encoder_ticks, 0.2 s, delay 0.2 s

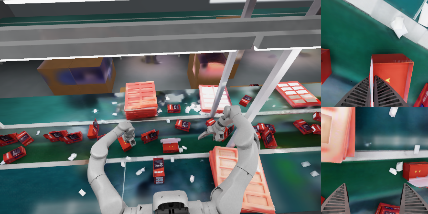R joints 70 -42 -150 -57 -54 67 -19, 557 -363 200, 10 25 -96, 0 97 25, 118. L joints -40 38 114 -65 21 -26 -57, 647 291 78, 23 15 -96, -47 88 3, 3. Camera -107 34 1324, 68 -3 -73, -6 -100 -2
2841,1566,342,1398,1429,2811,1828,118,1595,2478,3348,1308,2286,1754,1403,3

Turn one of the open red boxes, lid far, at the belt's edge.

2841,1566,342,1398,1429,2811,1828,118,1636,2476,3293,1286,2205,1955,1307,0
